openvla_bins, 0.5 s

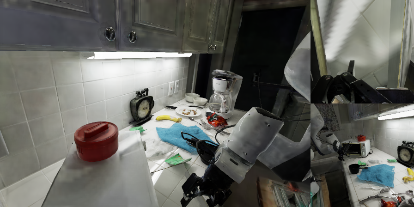R 116 313 455, -51 84 20, 84 43 33, 77. Camera 489, 4 -94 -34

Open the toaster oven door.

128 128 128 128 128 128 234
